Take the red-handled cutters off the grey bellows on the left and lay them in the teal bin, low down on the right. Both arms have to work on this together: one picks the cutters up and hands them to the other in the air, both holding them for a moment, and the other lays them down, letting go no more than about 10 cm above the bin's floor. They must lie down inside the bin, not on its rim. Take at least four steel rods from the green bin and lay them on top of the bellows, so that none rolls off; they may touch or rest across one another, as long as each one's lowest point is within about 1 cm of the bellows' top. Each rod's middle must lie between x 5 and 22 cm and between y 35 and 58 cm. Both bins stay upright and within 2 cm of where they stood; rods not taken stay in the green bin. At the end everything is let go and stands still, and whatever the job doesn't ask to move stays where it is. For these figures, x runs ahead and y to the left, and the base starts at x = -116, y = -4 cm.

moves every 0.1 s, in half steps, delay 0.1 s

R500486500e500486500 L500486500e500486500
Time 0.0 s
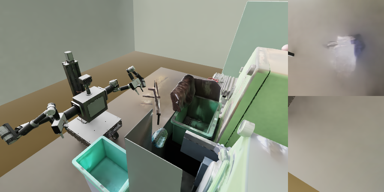C535 R328736450500600501513501401082e262703410 L490732600549580465445497416082e492729680 E500504

R500472500e498472501 L498470501e500470500
R500468500e499466498 L498464501e502464499
R500468500e500460493 L498464501e503462498
R501464502e498456494 L498460501e502458499
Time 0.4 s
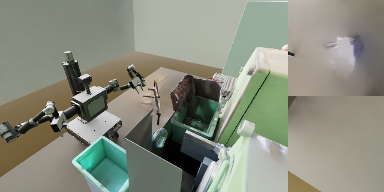C535 R328731450500600501513501401082e262699411 L491727600549580465446497416082e492725680 E500504

R501464502e498458494 L498462501e502460499
R500466500e499458491 L498462501e503460498
R500462500e497456492 L497460499e503458498
R500464500e498458494 L497462499e502460499
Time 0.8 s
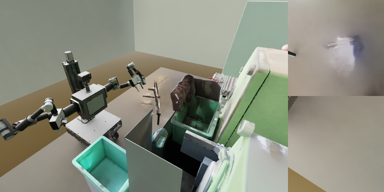C535 R328724450500600501513501401082e262692411 L490720600549580465446497416082e492718680 E500504

R500464500e499460496 L498462501e502460499
R501466502e498460494 L498462501e503462501
R500464500e498458494 L498460501e502460499
R498464501e498460494 L498460501e502460499
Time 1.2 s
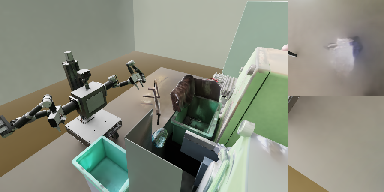C535 R328717450500600501513501401082e262684411 L490713600549580465446497416082e492710680 E500504

R501466502e498460494 L500462500e503462501
R500464500e497456492 L498462501e503460501
R500464500e498460494 L498462501e502460499
R500464500e499460496 L498462501e502462499
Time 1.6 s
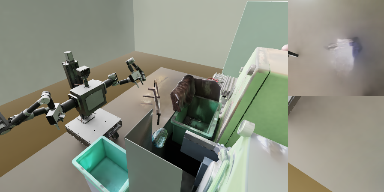C535 R328709450500600501513501401082e262677411 L491705600549580465446497416082e492703680 E500504

R500466500e498460494 L498462501e502462499
R500464500e498458494 L497460499e502460499
R498464501e499460496 L498462501e502460499
R501466502e498460494 L498462501e503462501
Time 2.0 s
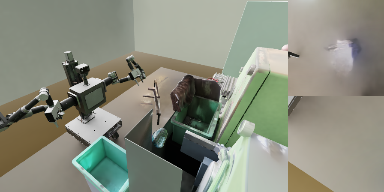C535 R328702450500600501513501401082e262670411 L491698600550580465446497416082e492696680 E500504

R500464500e498456494 L498462501e503460498
R500464500e498460494 L498462501e502460499
R500464500e498462497 L497462499e502460499
R501466502e498460494 L498462501e502462499
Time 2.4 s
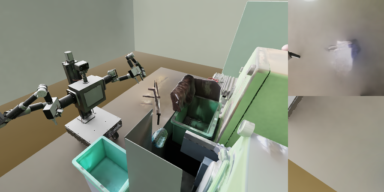C535 R328696450500600501513501401082e262664411 L491692600549580465446497416082e492690680 E500504

R500464500e498458494 L498460501e502460499
R500464500e498460497 L498462501e502460499
R500466500e498460494 L500462500e502462499
R498464501e498458494 L498460501e502458499
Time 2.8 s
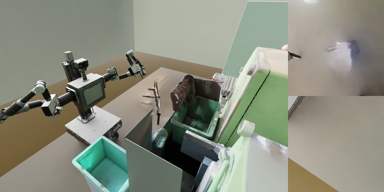C535 R328689450500600501513501401082e262657411 L491685600549580465446497416082e492683680 E500504

R500464500e499460496 L498460501e502460499
R501466502e500460493 L498462501e502462499
R501464502e498456494 L497462499e502460499
R500464500e498458497 L498462501e502460499
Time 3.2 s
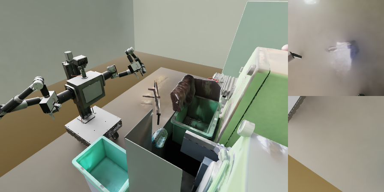C535 R328682450500600501513501401082e262650411 L491678600549580465446497416082e492676680 E500504

R500466500e498460494 L498462501e503462501
R500462500e499458491 L498460501e503458498
R500464500e498460494 L498460501e502460499
R500466500e497458492 L498462501e503462501
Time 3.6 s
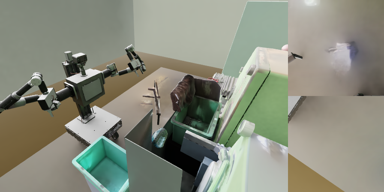C535 R328675450500600501513501401082e262643411 L491671600549580465446497416082e492669680 E500504

R500464500e499456491 L498462501e504460499
R500464500e498458494 L497462499e503460498
R498464501e499460496 L497462499e502460499
R501466502e498460494 L500462500e503462501
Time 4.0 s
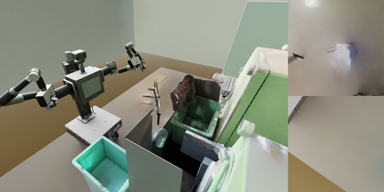C535 R328667450500600501513501401082e262635411 L491663600550580465446497416082e492661680 E500504

R501464502e500456493 L498460501e503460501
R500464500e498460494 L498462501e502462499
R500464500e498462497 L498462501e502462499
R500466500e497460495 L498462501e502462499
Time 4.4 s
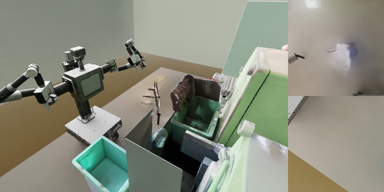C535 R328661450500600501513501401082e262629411 L491657600549580465446497416082e492655680 E500504

R500464500e498458494 L498458501e502458499
R500464500e499462496 L498462501e502460499
R500466500e498460494 L500462500e502462499
R498464501e498458494 L498460501e502460499
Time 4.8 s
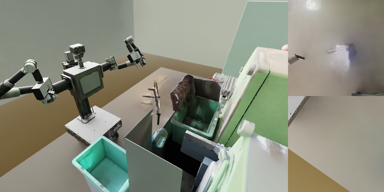C535 R328654450500600501513501401082e262622411 L491650600549580465446497416082e492648680 E500504

R498464501e499460496 L498462501e502460499
R500464500e499460498 L497462499e502462499
R503466501e499460496 L498462501e502462499
R500464500e499458496 L498462501e502460499
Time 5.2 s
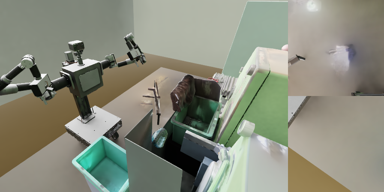C535 R328647450500600501513501401082e262615411 L491643600549580465446497416082e492641680 E500504

R500464500e498462497 L498462501e502460499
R501466502e499460496 L498462501e502462499
R500464500e498458494 L497460499e502458499
R500464500e498460497 L497462499e502460499
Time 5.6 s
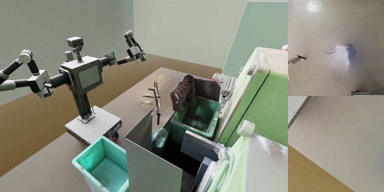C535 R328640450500600501513501401082e262608411 L490636600549580465446497416082e492634680 E500504

R501478502e498472494 L498474501e502474499
R500490500e500484493 L498488501e503486501
Re498494494 L498496501e503496501
Re498494494 L498496501e502496499
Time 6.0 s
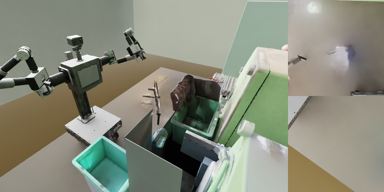C535 R328636450500600501513501401082e262603411 L491632600549580465446497416082e492629680 E500504

Re498494494 L498496501e502496499
Re498494494 Le502496499
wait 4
R500484500e500484500 L500484500e500486500
R500470500e500470500 L500470500e500472500
R500466500e501462497 L500466500e500464500
R498464501e501460497 L500464500e501462502
R501466502e501460494 L500464500e503464501
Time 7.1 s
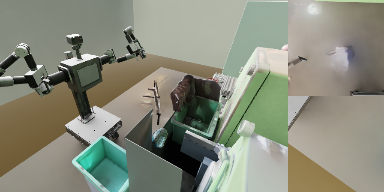C535 R328630450500600501512501401082e262598411 L490625600550579465446497416082e492624680 E500504

R500462500e501456494 L500462500e503462498
R500464500e499460496 L500464500e502462499
R500464500e501462497 L500464500e500462500
R500466500e499462496 L500464500e502464499
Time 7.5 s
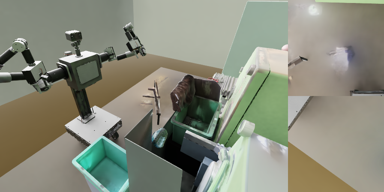C535 R328623450500600501513501401082e262591411 L490618600550579465446497416082e492617680 E500504

R500462500e499458496 L500464500e503462501
R500464500e500458493 L500466500e503464501
R500462500e500456493 L500462500e503460501
R500464500e499458496 L500464500e503462501
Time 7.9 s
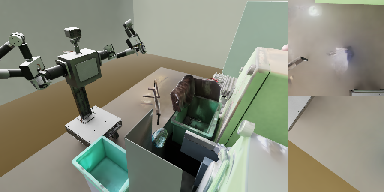C535 R328616450500600501513502401082e262584412 L490612600549580465445497416082e492610680 E500504

R500464500e501460497 L500464500e502462499
R500466500e501460494 L500464500e502464499
R500466500e501462494 L500466500e503464501
R500480500e499478496 L500482500e503480501
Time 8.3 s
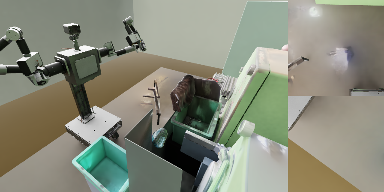C535 R328610450500600501512501401082e262579411 L490606600549580465445497416082e492604680 E500504

R500494500e499490496 L500494500e502492499
Re500492493 Le503496501
Re500492493 Le503498501
Re500492493 Le504498499
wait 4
Le500498500
L499502498501498502500e500494500
L498504497502494503500e497486499
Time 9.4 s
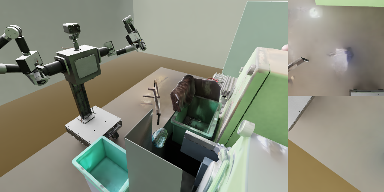C535 R328609450500600501512501401082e262577412 L490604600550579465446497416082e492602680 E500504

L498504494502492503500e496478498
L498506494505490504500e496474498
L497508495506486506500e493466497
L497508495504484507500e492462498
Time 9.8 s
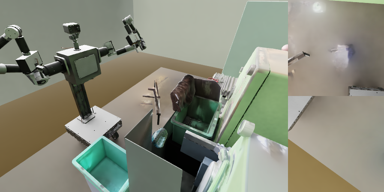C535 R328609450500600501512501401082e262577412 L490606599549583472453498412082e491597680 E500504

L499510496504480507500e489458498
L501512497507476507500e486452497
L500512500507474507500e483446497
L502514503507470507500e480446499
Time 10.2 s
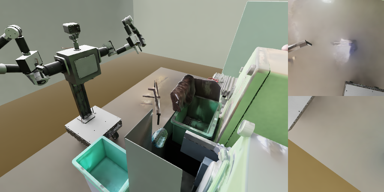C535 R328609450500600501512501401082e262577412 L489609598548586482466499406082e488589679 E500504

L504514509507464507500e477444498
L507512514504460507500e474440501
L509512518504458507500e471440503
L511510524505454504500e468438502
